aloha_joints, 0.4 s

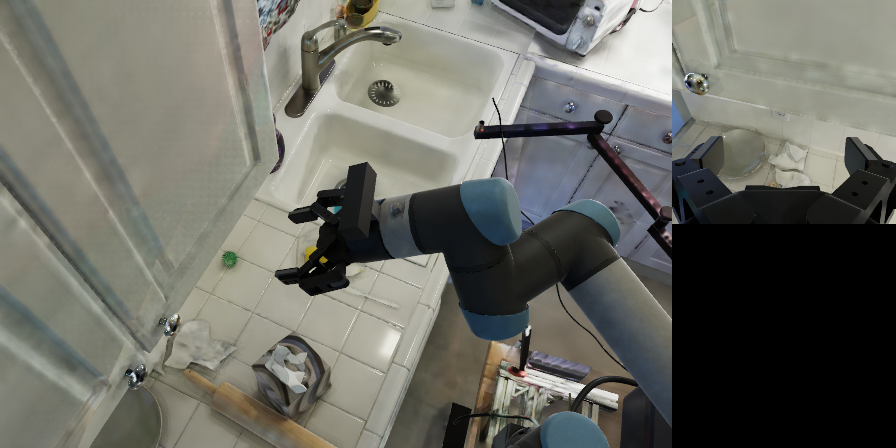R joints -221 -116 106 -128 -49 -31, 503 -44 569, 85 13 -51, 15 -99 0, 85. Camera 327 313 1263, 15 -50 -85, -96 -29 0
[-3.862, -2.019, 1.856, -2.242, -0.849, -0.537, 1.00]

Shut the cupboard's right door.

done
